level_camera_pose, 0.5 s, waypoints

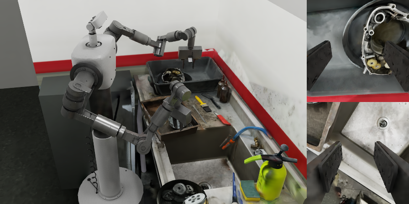R 142 1104 1369, 11 97 20, 70 7 -71, 38. L 261 1090 2065, -2 98 22, -100 0 -6, 66. Camera 1305, 0 56 83, 100 0 0
R535776592511597520570507429038 L565772766498598522400500494066

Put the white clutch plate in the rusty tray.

R543775542511599506570497428045 L565772766499598522400500494066
